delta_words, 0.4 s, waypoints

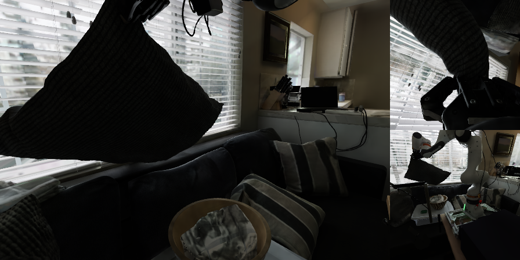R -139 -133 429, -75 51 42, -30 30 -90, 28. Camera 376, 0 20 98, 100 2 0

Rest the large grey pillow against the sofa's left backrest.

R left 23 down 40 near 49 cw 1 tipleft 1 close 28
